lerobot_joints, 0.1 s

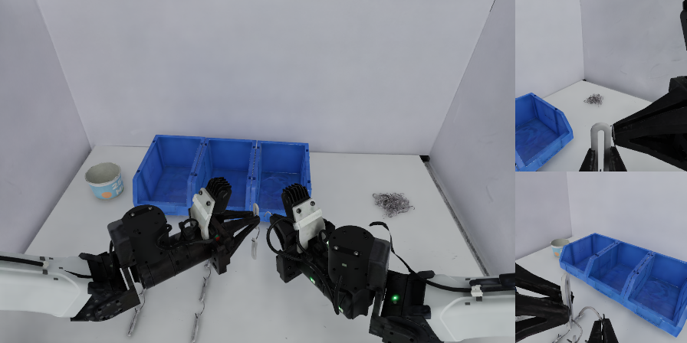R joints 65 87 45 33 30 2, 263 -31 255, 81 57 -13, 57 -82 5, 3. L joints -56 88 41 45 -1 0, 261 15 263, 57 -82 -2, -82 -57 0, 12. Camera -133 0 706, 76 1 -65, 2 -100 2
{"right_j1.pos": 65.2, "right_j2.pos": 86.7, "right_j3.pos": 45.1, "right_j4.pos": 33.0, "right_j5.pos": 30.3, "right_j6.pos": 1.7, "right_grip.pos": 3, "left_j1.pos": -56.4, "left_j2.pos": 87.9, "left_j3.pos": 41.3, "left_j4.pos": 45.5, "left_j5.pos": -1.4, "left_j6.pos": -0.3, "left_grip.pos": 13}

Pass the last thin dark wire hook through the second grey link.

{"right_j1.pos": 64.5, "right_j2.pos": 86.9, "right_j3.pos": 49.1, "right_j4.pos": 36.6, "right_j5.pos": 30.2, "right_j6.pos": -0.3, "right_grip.pos": 1, "left_j1.pos": -56.4, "left_j2.pos": 87.9, "left_j3.pos": 41.3, "left_j4.pos": 45.5, "left_j5.pos": -1.4, "left_j6.pos": -0.3, "left_grip.pos": 9}
